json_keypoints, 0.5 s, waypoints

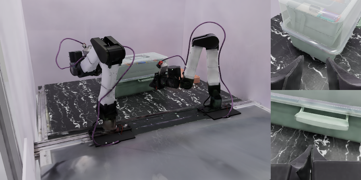R 283 -44 90, 92 37 -9, 37 -93 0, 0. L 345 262 200, 62 -78 -5, -79 -62 0, 40. Camera -919 553 583, 86 -35 -37, -38 -93 0
{"right": {"points": [172.5, -88.8, 100.6, 279.6, -34.9, 89.7, 287.1, -53.5, 89.7]}, "left": {"points": [270.7, 355.7, 206.7, 321.3, 243.1, 200.4, 368.3, 280.1, 200.3]}}

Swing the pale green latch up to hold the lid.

{"right": {"points": [207.4, -94.0, 116.2, 314.2, -40.3, 102.0, 321.7, -58.9, 102.4]}, "left": {"points": [270.8, 355.8, 206.7, 321.6, 243.2, 200.4, 368.6, 280.3, 200.2]}}
